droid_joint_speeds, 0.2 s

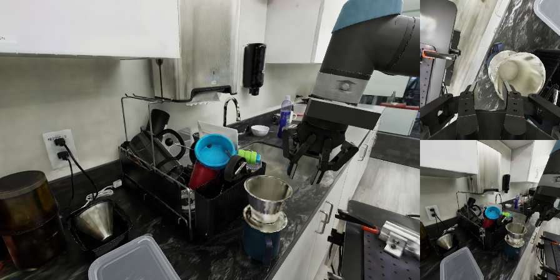R joints -162 -95 119 -123 -89 -96, 393 274 382, 15 6 -99, 90 41 16, 36. Camera 282 675 588, 64 -68 -34, -73 -69 0

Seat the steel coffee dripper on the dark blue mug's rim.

[0.00, -0.06, -0.03, 0.09, 0.00, 0.00, 0.58]
